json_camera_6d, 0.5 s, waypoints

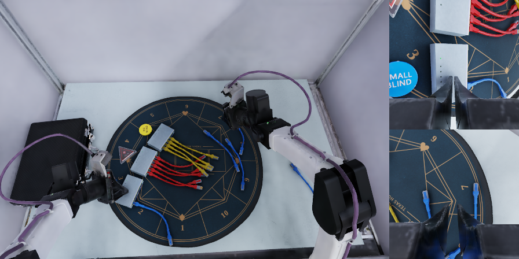R 115 -47 866, -52 -30 80, 78 -54 30, 12. L -236 201 786, 56 -12 82, 83 1 -56, 0. Camera 837, 2 -47 -88
{"right": {"position": [0.115, -0.047, 0.866], "rotation": [-0.343, -0.785, -0.516, 0.785, -0.542, 0.301], "gripper": 0.012}, "left": {"position": [-0.236, 0.201, 0.786], "rotation": [-0.061, -0.993, -0.100, 0.826, 0.006, -0.564], "gripper": 0.000}}

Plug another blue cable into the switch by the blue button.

{"right": {"position": [0.145, -0.057, 0.907], "rotation": [-0.343, -0.796, -0.499, 0.786, -0.534, 0.311], "gripper": 0.012}, "left": {"position": [-0.240, 0.223, 0.791], "rotation": [-0.053, -0.999, -0.007, 0.853, -0.042, -0.520], "gripper": 0.000}}
